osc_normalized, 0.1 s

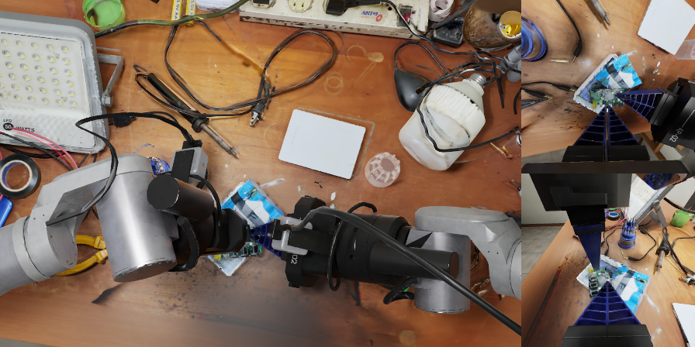R 257 49 41, 0 87 -49, 100 0 0, 0. L 239 81 59, 6 -30 -95, 21 -93 30, 5. Camera 182 24 1011, 17 3 -99, 15 -99 0

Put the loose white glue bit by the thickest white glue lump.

[0.000, -0.018, 0.022, 0.000, 0.000, 0.000, 1.00, 0.011, 0.004, 0.032, 0.000, 0.000, 0.000, 1.00]
